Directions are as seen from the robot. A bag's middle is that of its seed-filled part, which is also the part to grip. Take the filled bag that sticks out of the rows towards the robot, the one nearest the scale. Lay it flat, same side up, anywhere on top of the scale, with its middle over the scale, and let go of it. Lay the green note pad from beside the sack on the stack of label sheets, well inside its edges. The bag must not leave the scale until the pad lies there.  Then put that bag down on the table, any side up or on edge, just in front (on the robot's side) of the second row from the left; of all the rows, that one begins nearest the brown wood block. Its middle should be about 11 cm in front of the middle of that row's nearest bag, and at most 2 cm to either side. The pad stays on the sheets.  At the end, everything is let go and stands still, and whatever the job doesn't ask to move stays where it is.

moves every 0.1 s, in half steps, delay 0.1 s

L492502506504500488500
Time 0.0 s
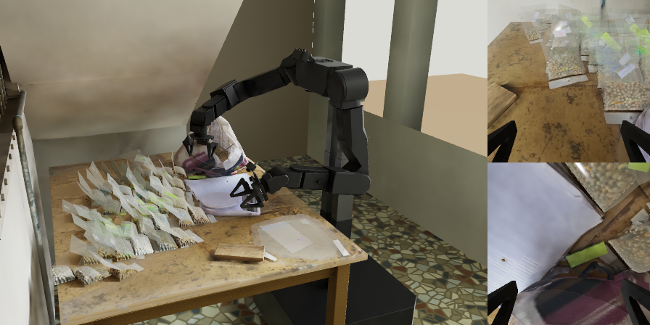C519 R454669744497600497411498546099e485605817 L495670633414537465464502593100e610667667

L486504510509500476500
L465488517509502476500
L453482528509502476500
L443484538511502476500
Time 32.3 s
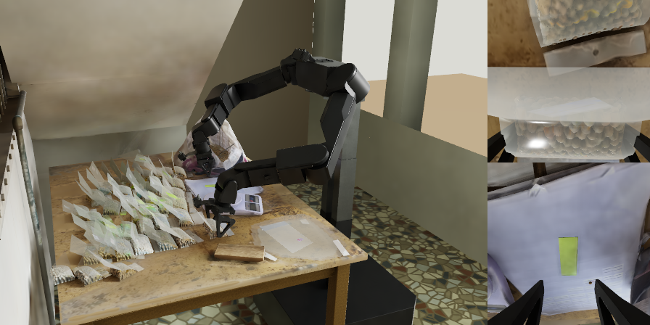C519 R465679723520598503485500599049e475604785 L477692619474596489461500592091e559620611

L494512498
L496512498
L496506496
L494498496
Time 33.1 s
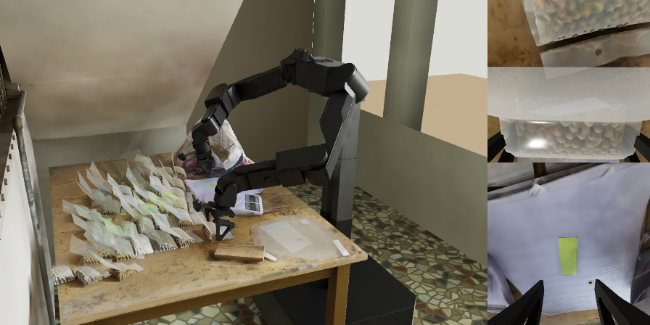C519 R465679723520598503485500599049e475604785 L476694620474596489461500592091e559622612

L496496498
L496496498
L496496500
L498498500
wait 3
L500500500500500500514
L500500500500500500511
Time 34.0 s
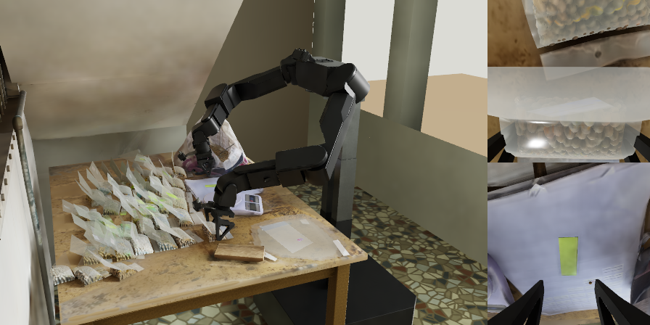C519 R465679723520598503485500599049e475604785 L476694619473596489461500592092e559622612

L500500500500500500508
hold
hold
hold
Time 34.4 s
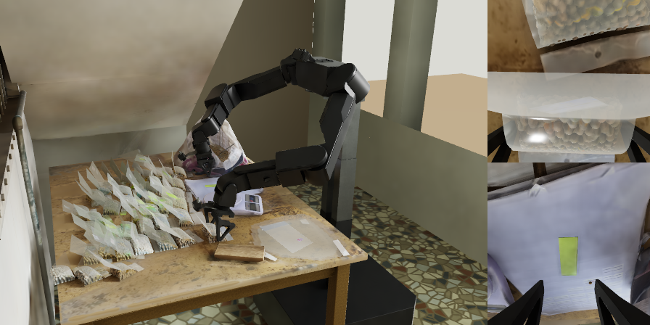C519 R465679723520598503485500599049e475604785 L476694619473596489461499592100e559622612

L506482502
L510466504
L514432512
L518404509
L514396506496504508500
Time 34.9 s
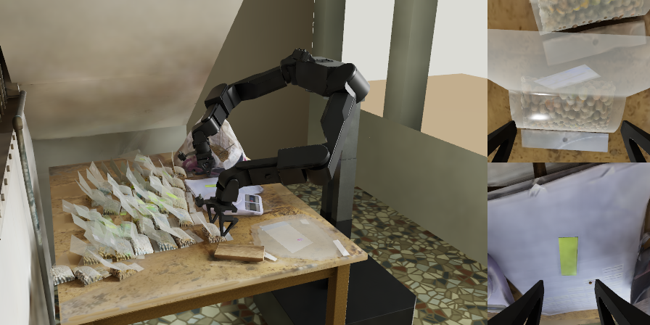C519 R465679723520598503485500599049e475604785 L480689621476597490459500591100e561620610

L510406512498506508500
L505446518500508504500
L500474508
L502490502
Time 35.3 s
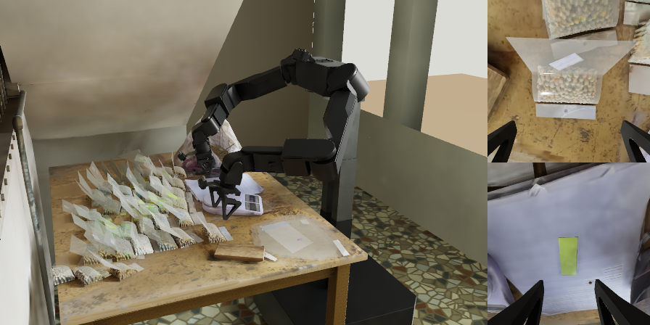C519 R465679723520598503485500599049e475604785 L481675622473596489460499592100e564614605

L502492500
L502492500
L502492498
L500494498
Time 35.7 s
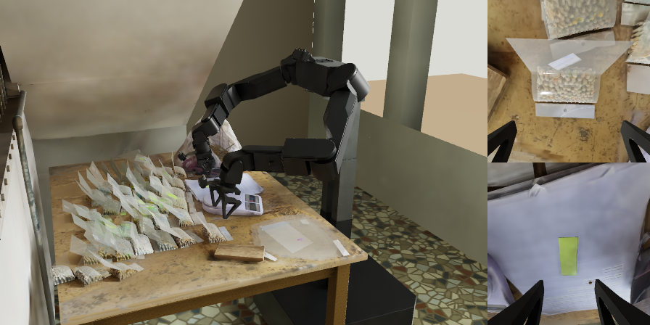C519 R465679723520598503485500599049e475604785 L481675622473596489460499592100e564614605

hold
hold
hold
hold
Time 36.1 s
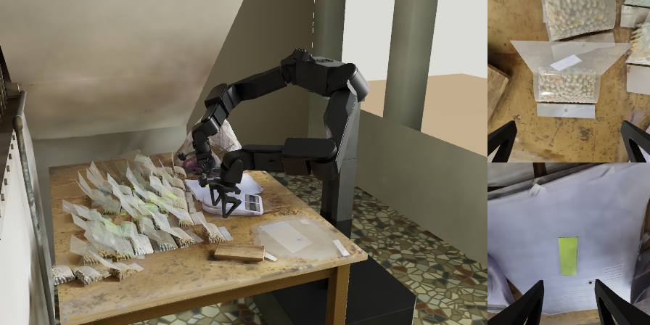C519 R465679723520598503485500599049e475604785 L481674622473596489460499592100e564614605

hold
hold
hold
hold
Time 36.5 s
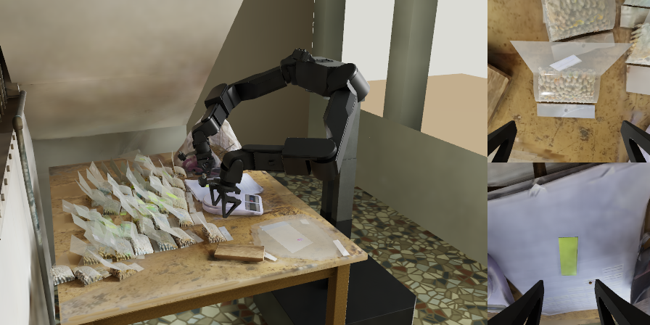C519 R465679723520598503485500599049e475604785 L481674622472596489460499592100e564614605

hold
hold
hold
hold
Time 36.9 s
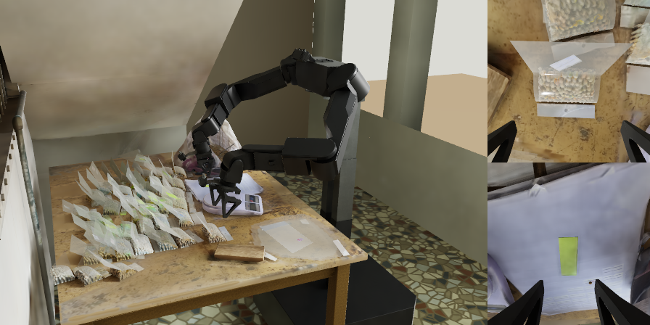C519 R465679723520598503485500599049e475604785 L481674622473596489460499592100e564614605

hold
hold
hold
hold
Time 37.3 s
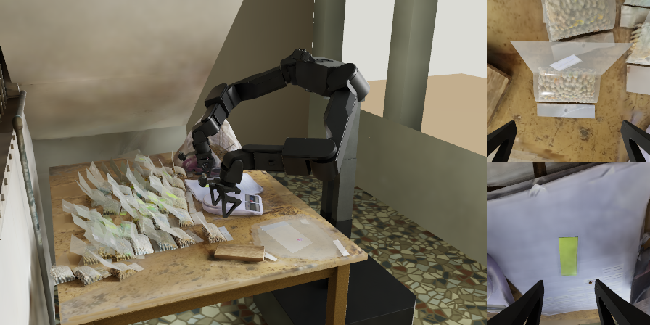C519 R465679723520598503485500599049e475604785 L481674622473596489461499592100e564614605

done
